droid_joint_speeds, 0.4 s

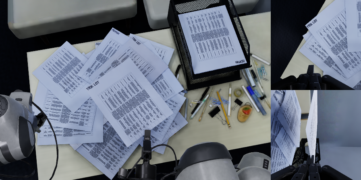R joints 55 19 30 -155 -78 81 82, 278 -78 166, 95 -32 -3, 3 0 100, 1. L joints 8 -16 -8 -153 -2 137 -26, 398 309 175, 0 0 -100, 46 -89 0, 0. Camera 145 4 1261, 27 -7 -96, -27 -96 0

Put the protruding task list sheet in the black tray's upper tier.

[-0.17, -0.17, -0.17, -0.13, -0.07, 0.04, -0.03, 1.00, 0.00, 0.00, 0.00, 0.00, 0.00, 0.00, 0.00, 1.00]
